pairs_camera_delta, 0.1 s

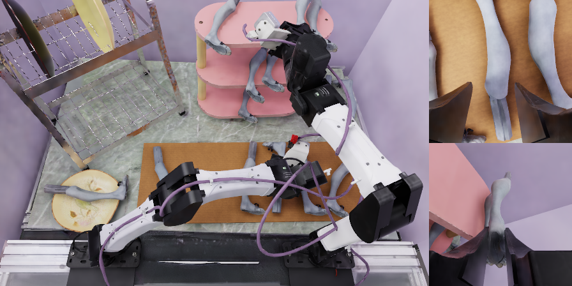R 216 -284 778, 0 -87 50, 48 -43 -76, 20. L 206 116 966, 18 -15 97, 95 30 -13, 56. Camera 944, 3 -52 -86

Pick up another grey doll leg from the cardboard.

R: position x=-7 y=-2 z=+0 rotation rx=+0.5 ry=-2.1 rz=-0.6 grip=-20 | L: position x=+15 y=-25 z=+8 rotation rx=+6.9 ry=+1.6 rz=-5.2
